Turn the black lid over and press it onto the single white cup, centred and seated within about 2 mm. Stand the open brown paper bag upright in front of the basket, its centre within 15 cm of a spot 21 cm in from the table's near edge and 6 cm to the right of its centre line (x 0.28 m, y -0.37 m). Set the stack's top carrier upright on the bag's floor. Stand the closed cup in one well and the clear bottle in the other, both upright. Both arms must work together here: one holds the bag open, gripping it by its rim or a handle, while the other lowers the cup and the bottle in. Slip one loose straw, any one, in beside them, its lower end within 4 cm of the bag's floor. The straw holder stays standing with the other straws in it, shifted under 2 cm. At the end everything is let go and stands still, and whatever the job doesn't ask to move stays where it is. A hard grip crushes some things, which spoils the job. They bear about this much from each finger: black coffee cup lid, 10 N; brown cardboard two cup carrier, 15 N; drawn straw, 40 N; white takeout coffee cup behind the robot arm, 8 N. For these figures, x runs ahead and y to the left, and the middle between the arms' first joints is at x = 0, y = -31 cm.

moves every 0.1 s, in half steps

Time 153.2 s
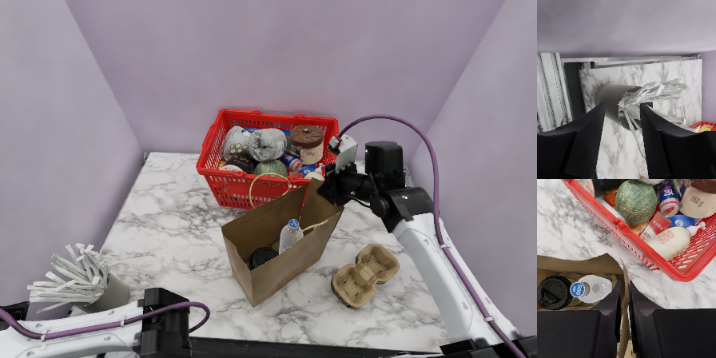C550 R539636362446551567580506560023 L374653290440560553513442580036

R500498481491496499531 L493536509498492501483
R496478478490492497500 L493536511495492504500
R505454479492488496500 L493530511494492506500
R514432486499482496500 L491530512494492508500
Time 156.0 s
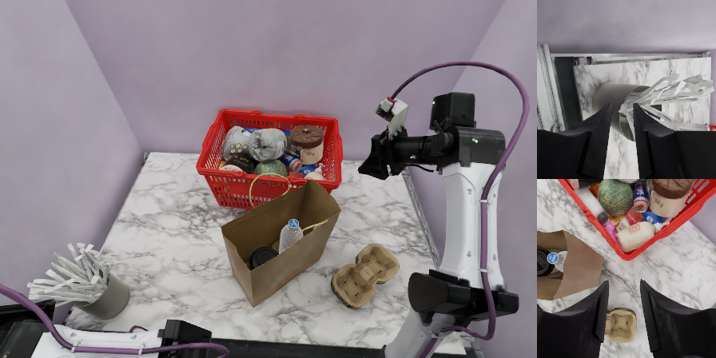C550 R565619368442556559572503569040 L377665296439560552513443581027

R497482492
R498484494
R501488496
R501492497
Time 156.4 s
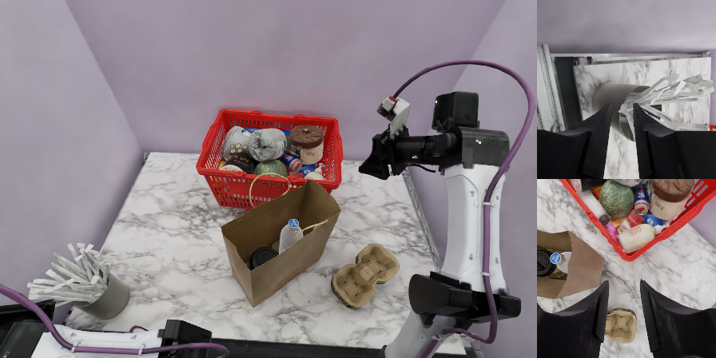C550 R564617367441554559572502570040 L377665296439560552513443581027

R501496502
R501500504
R502502506
R502502506
R502502506
R502502506
R502502506
R502502506
R501502504
R501504504
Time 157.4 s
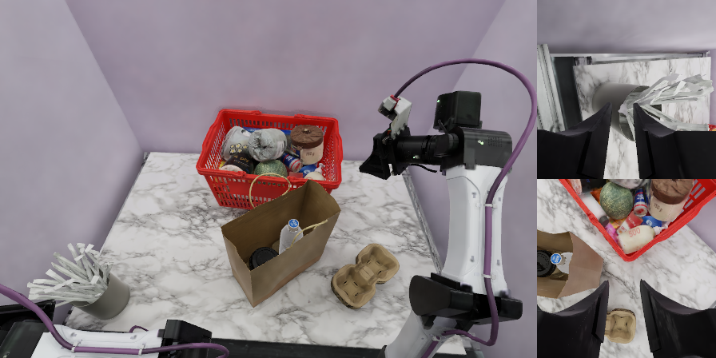C550 R564616366441554560572500570040 L377665297439560552513443581027

R501504504
R501504502
R501506502
R501506502
R501506502 L502500499500500500474
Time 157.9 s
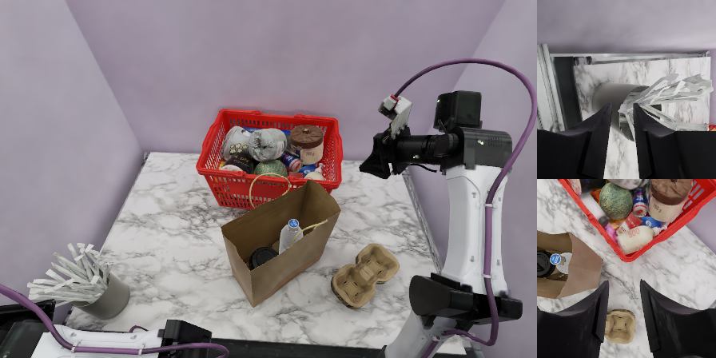C550 R565616367441554560572500570040 L377665297439560552513443581021

R501506502 L502500499500500500474
R501506502 L502500499500500500485
R501504502
R501504502
R501504502
R501504502
R501504502
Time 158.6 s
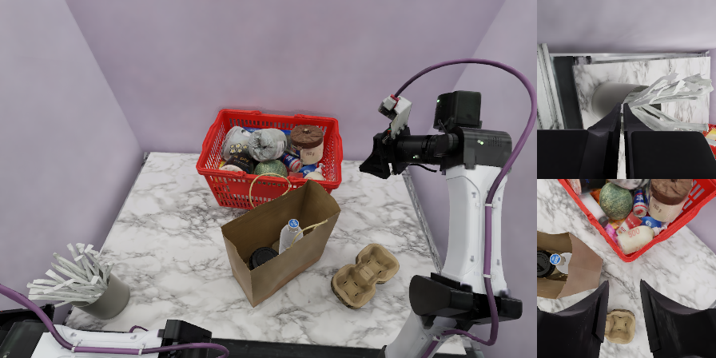C550 R565616367441554560572500570040 L377665297439560552513443581003

hold
hold
hold
hold
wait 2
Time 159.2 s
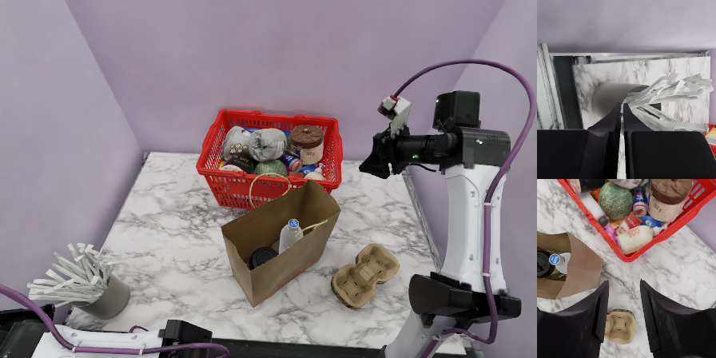C550 R565616367441554560572500570040 L377665297439560552513443581003

hold
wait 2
L504486494499506498498
L509470488501512497498
L503452478501508496498
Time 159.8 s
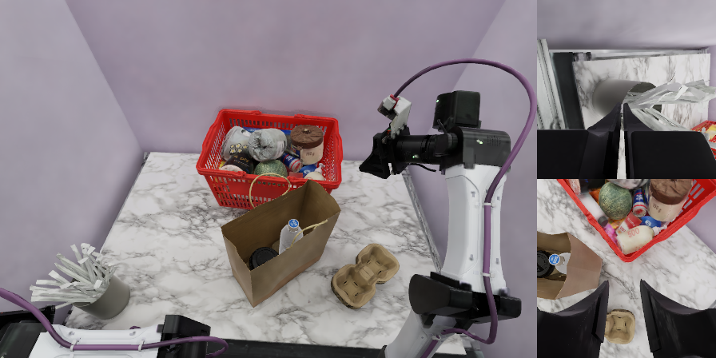C550 R565616367441554560572500570040 L378664295441561553513442581003

L494434472500504500498
L492428473499502504498
L495430474499500504498
L497432473
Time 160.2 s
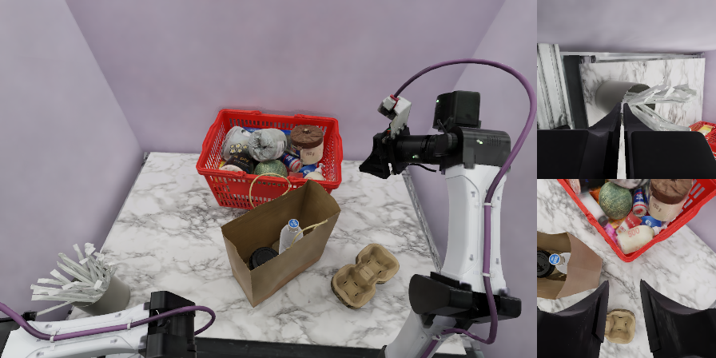C550 R565616367441554560572501570040 L376656291440562551510442581003

L496432472501500502498
L496432472501500502498
L499432473501498502498
L499432473501498502498
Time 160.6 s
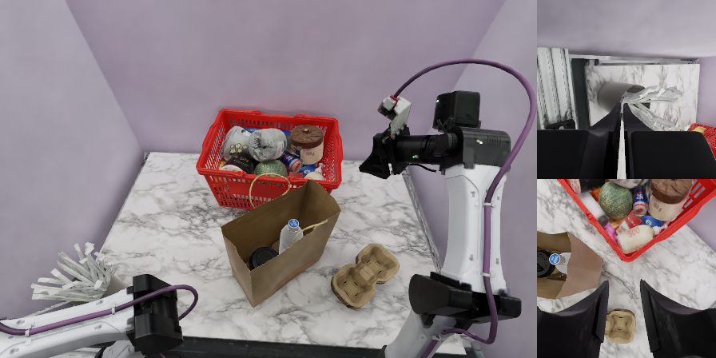C550 R565616367441554560572501570040 L374646285438562549507442581003

L499432473501498502498
L499432473503498501498
L501432474503498501498
L501430478
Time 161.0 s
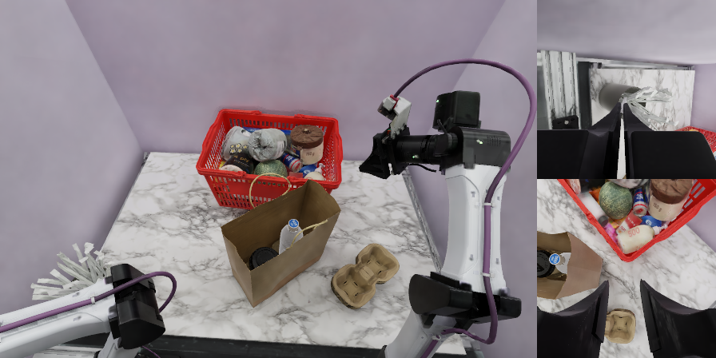C550 R565616367441554560572501570040 L373637279436562546503442581003

L500428481499500504498
L493428479493504511498
L490426478487506517498
L489432481480510526498
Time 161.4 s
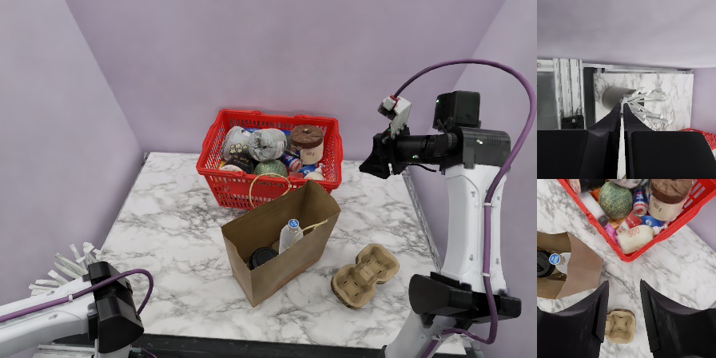C550 R565616367441554560572501570040 L371627274433561543505445584003

L488440485475514532498
L492440496479518537498
L493434505483520542498
L493416511496518544498
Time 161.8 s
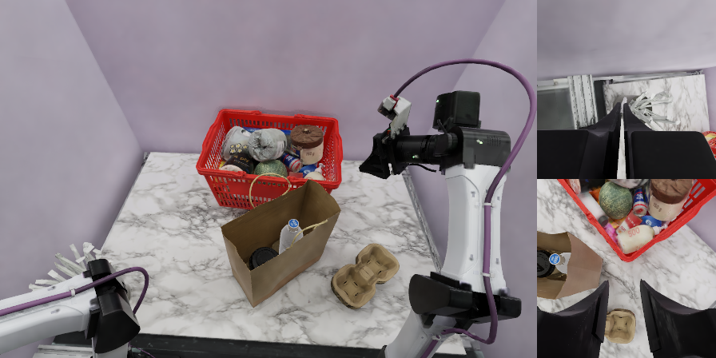C550 R565616367441554560572501570040 L369619273427554543518455587003

L495404515507514542498
L495394521519514540498
L496396529528514532498
L500406540537518525498
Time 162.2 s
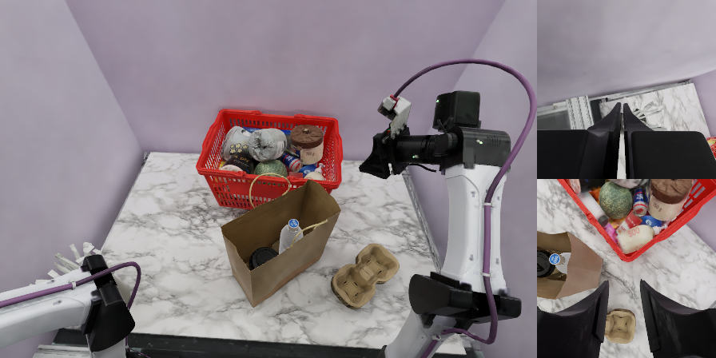C550 R565616367441554560572501570040 L368606274421537549530454583003

L505412549543522521498
L513418559542528517498
L516420562538532518498
L520426567528538520498
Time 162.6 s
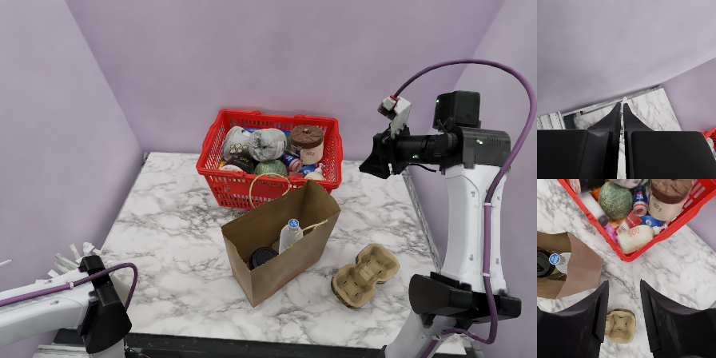C550 R565616367441554560572501570040 L369597281425521562541441570003

L525430572522544520498
L534438577517548517498
L538444578512548515498
L543448580507550514498
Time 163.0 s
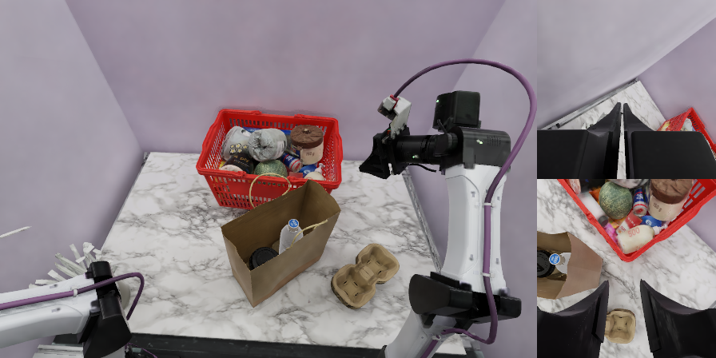C550 R565616367441554560572501570040 L372592291438512577557439555003

L548450581503550514498
L556454580501550515498
L561456576500550513498
L563462571500550511498
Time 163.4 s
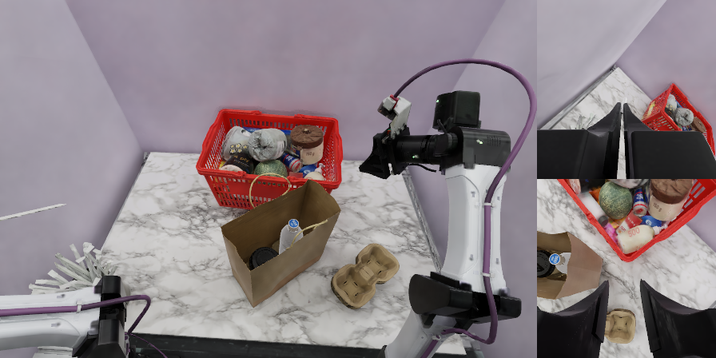C550 R565616367441554560572501570040 L380586305464508593574442534003

L564466566500550511498
L568472561501550508498
L571478557500550506498
L576478552500550506498
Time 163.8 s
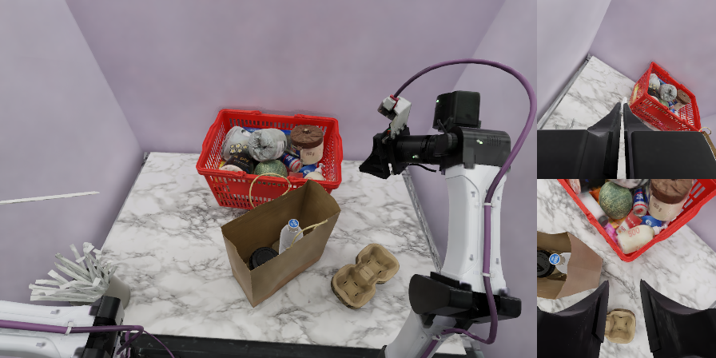C550 R565616367441554560572501570040 L391582316491507599583445512003

L581478548501550508498
L582480541501548508498
L585484536503548509498
L587482529504548511498
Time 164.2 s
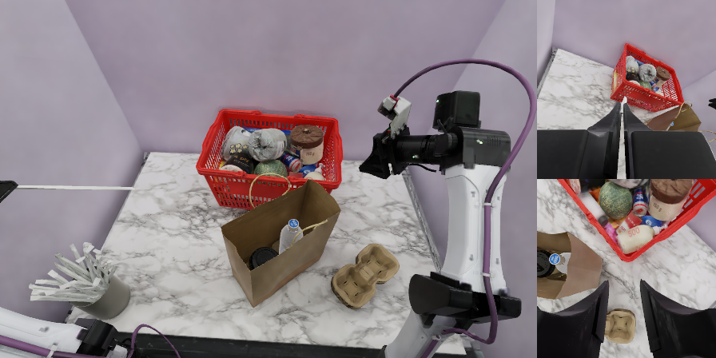C550 R565616367441554560572501570040 L404580323518507598585448488003

L585482525505548513498
L587480518507548514498
L586478514508548516498
L584480510510546516498
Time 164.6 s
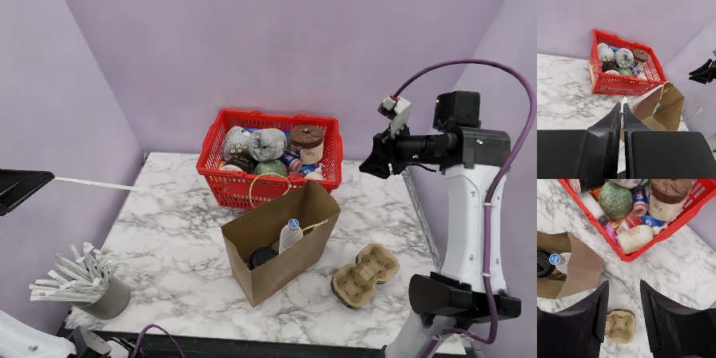C550 R565616367441554560572501570040 L418578326544507590580452464003

L583480507510546516498
L584484502512542515498
L585484500512540517498
L585484500513538519498
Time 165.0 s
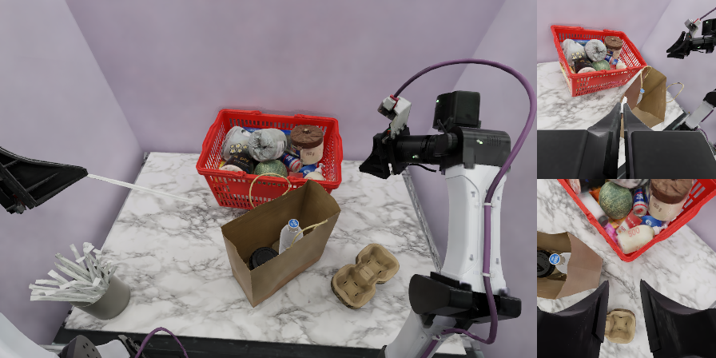C550 R565616367441554560572501570040 L434577326567506574569460440003

L583484500513534519498
L579486506516526520498
L577484513520520520498
L548486517516506515498
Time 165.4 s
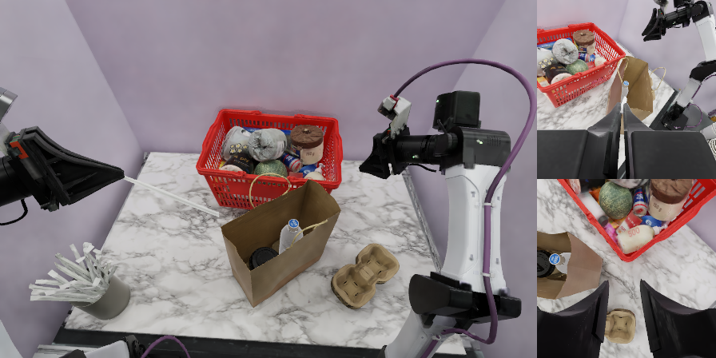C550 R565616367441554560572501570040 L450576324582508556556469423003

L548484521520498514498
L552482526524492513498
L553482524521492512498
L556480527527484510498
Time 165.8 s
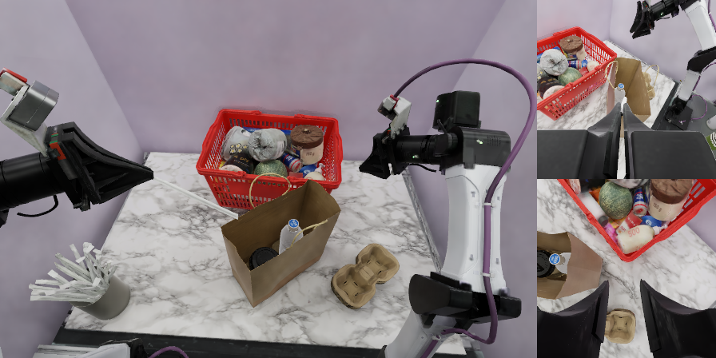C550 R565616367441554560572501570040 L461575324586509550550479416003

L553476534530472506498
L550476533529470504498
L548472521530466502498
L543470519533460497498
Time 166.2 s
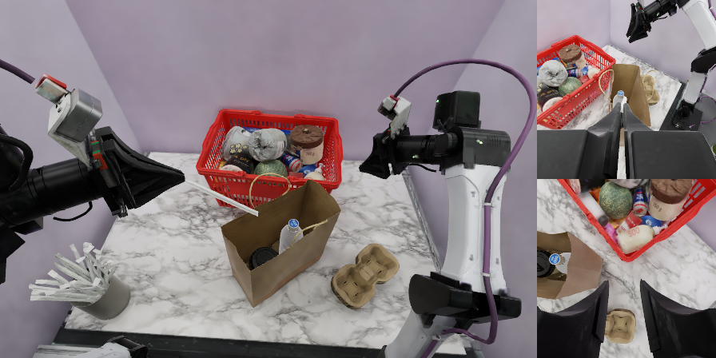C550 R565616367441554560572501570040 L474575322586508550551489415003

L534474518528462496498
L532480506526470495498
L527480503521476493498
L537490491516486492498
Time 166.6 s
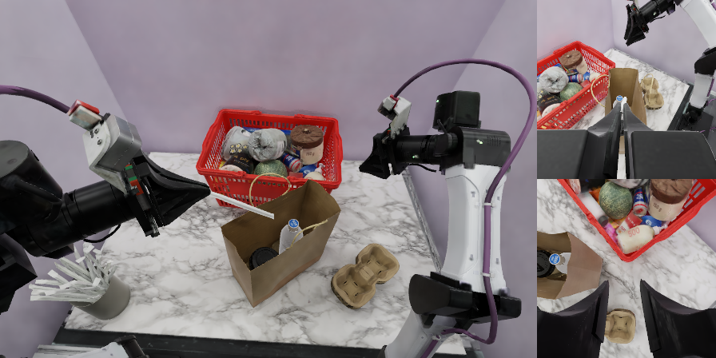C550 R565616367441554560572501570040 L484578316585507552552497415003

L527482497514488491498
L524490525511484494498
L522494545507482495498
L531504551506484498498
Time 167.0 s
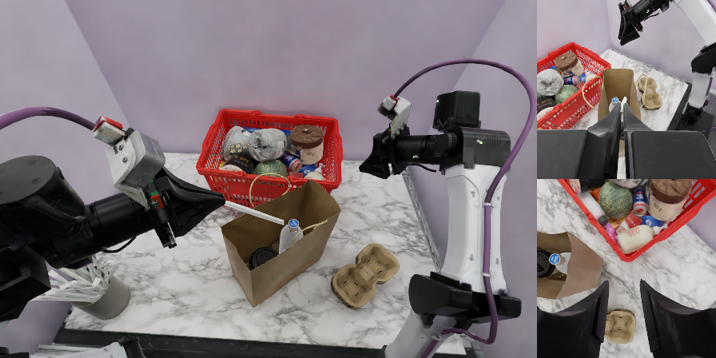C550 R565616367441554560572501570040 L489580315585507552552499415003

L532508548504486499498
L529506541504488499498
L522498532505490496498
L518488527506492494498
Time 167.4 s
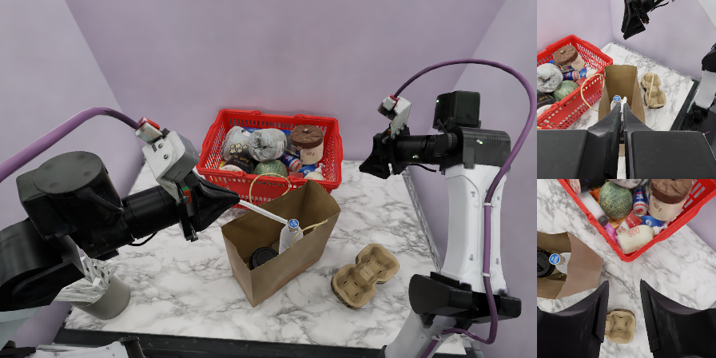C550 R565616367441554560572501570040 L493585320584512553554499416003

L516488526506492494498
L518490526506492494498
L518492526507492495498
L515492524505492496498
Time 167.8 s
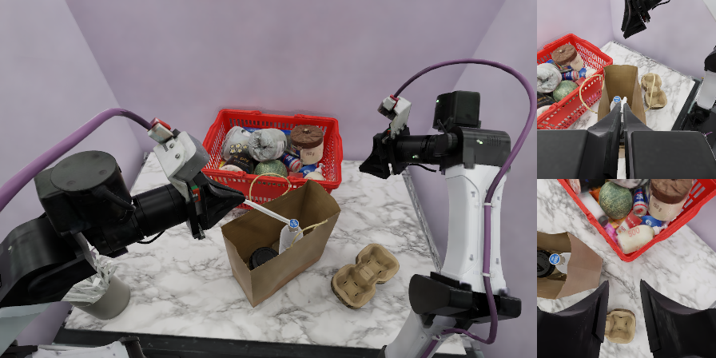C550 R565616367441554560572501570040 L495587321584513553554499416003

L515490524505492496498
L512486521506492494498
L509482518506492494498
L503478516508492493498
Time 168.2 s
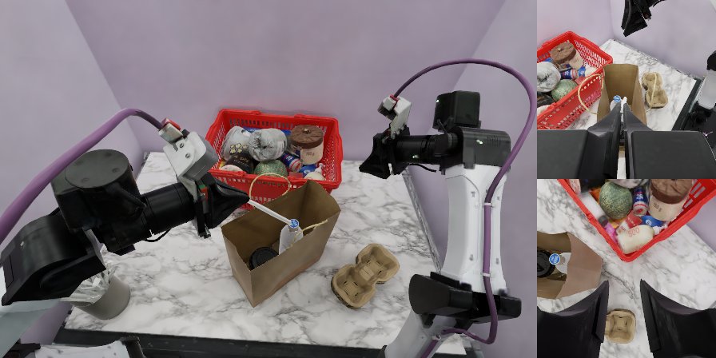C550 R565616367441554560572501570040 L496588322583514553554499416003

L503478516508492493498
L503478516508492493498
L503478516508492493498
L503480514506494494498
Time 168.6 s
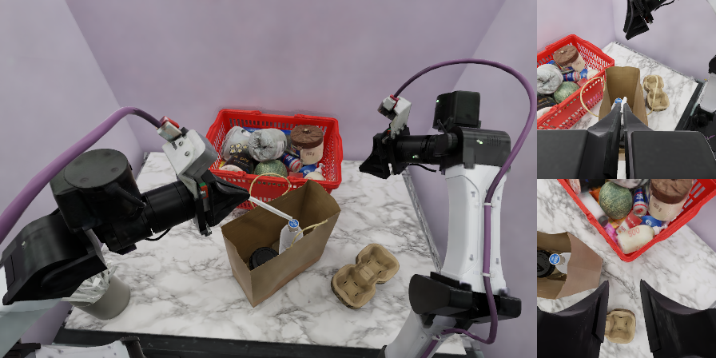C550 R565616367441554560572501570040 L497587323583512554555499416003

L501486510504496494498
L499492504
L498494501
hold
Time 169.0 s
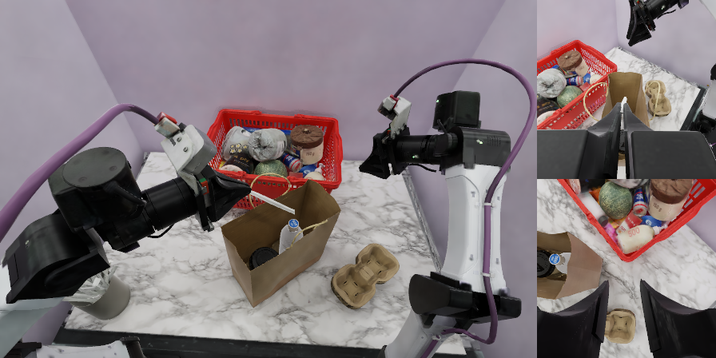C550 R565616367441554560572501570040 L497585324582509556557500418003

hold
L499504498
L499504498
hold
hold
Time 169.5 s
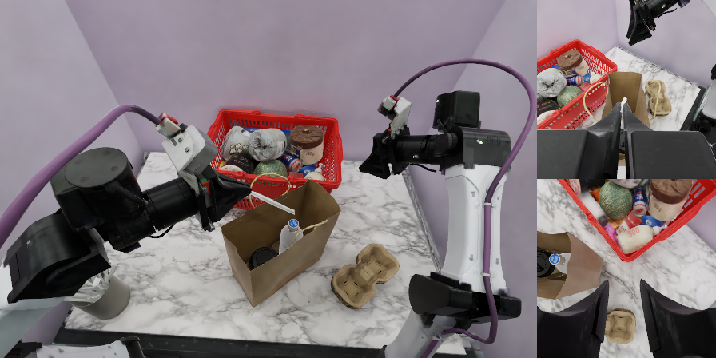C550 R565616367441554560572501570040 L497586324582509556557500418003

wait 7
L516510509494498508498
L533522520490498514498
L551534531488500519498
L560544538488500519498
L557552535488500519498
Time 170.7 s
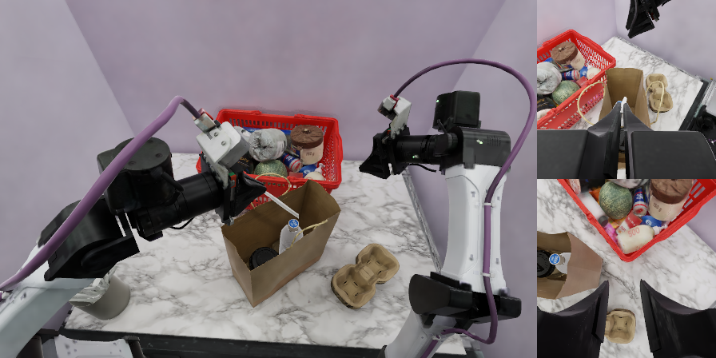C550 R565616367441554560572501570040 L505592329581520555556499417003

L552546532489500517498
L549536529490500514498
L549534531489500512498
L550538533488500513498
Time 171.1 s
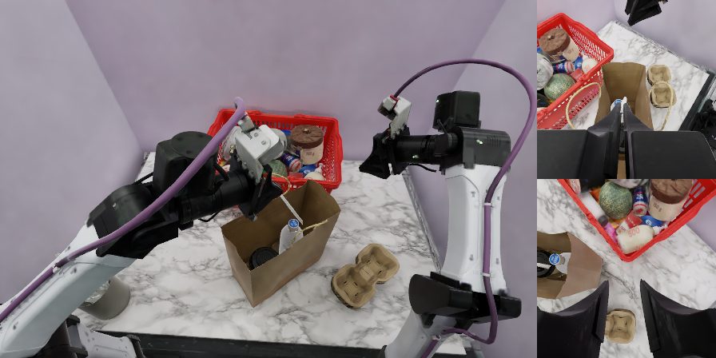C550 R565616367441554560572501570040 L512600334579530554556499417003

L551542535485500512498
L549540536485500512498
L549540536484500510498
L546540534486500507498
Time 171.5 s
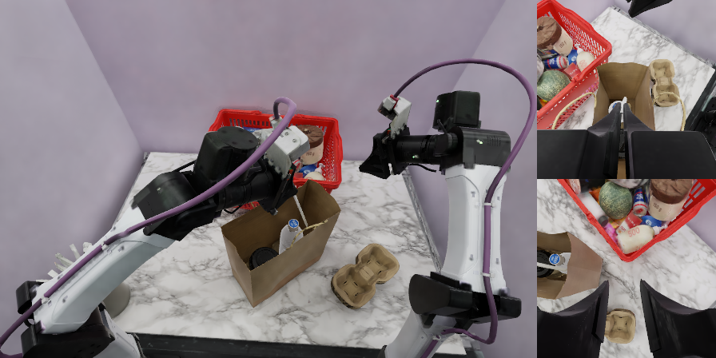C550 R565616367441554560572501570040 L521607340577538552557498418003

L547544530485500505498
L544550527484502503498
L542550528486502503498
L541550526485502501498
